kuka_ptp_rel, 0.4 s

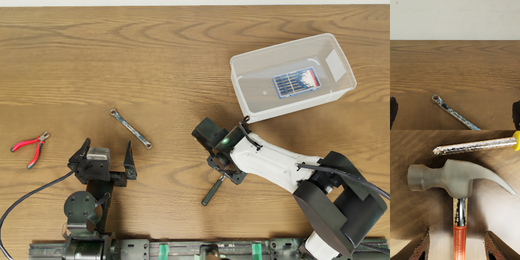R joints 45 103 57 -43 6 80, 221 -57 14, 7 -7 -100, -59 -81 2, 47. L joints -2 2 0 -6 3 1, 244 237 162, 99 -7 -15, -7 -100 -1, 94. Camera 23 40 904, 33 -1 -95, -1 -100 0

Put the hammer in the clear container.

R: PTP_REL {A1 0.22, A2 0.03, A3 0.00, A4 -0.14, A5 0.07, A6 0.25}
R: GRIP(0.9)
